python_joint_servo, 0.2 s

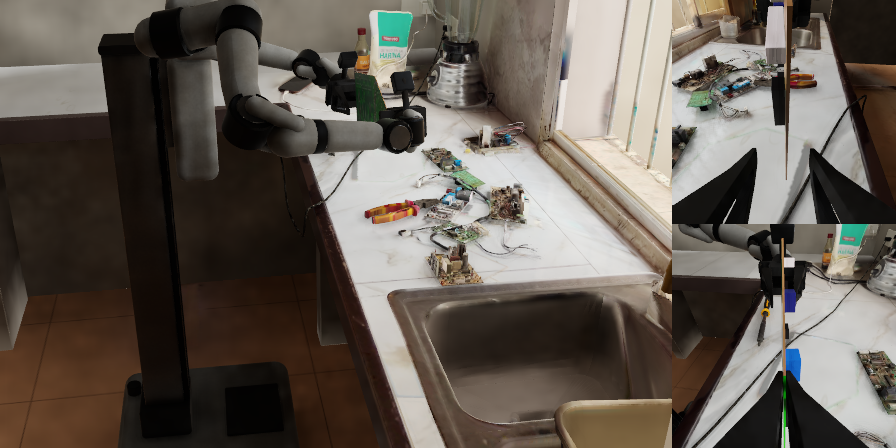R joints -12 61 -17 -108 44 -6 -82, 450 -124 176, -17 96 -22, 98 18 -1, 2. L joints 17 67 0 -132 40 -1 -54, 415 85 129, 16 -96 -22, -99 -16 0, 39. Torso joints 703. Base. Camera 82 -1849 814, 13 88 -45, 99 -14 0
right.servo_j([-0.206, 1.068, -0.291, -1.881, 0.766, -0.110, -1.433])
right.gripper.move(0.002)
left.servo_j([0.293, 1.165, -0.001, -2.307, 0.696, -0.017, -0.943])
left.gripper.move(0.039)
torso.move(0.703)
base.move(0.000, 0.000, 0.000)

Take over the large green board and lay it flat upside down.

right.servo_j([-0.206, 1.068, -0.291, -1.880, 0.767, -0.110, -1.432])
right.gripper.move(0.000)
left.servo_j([0.271, 1.153, -0.039, -2.310, 0.677, -0.008, -0.920])
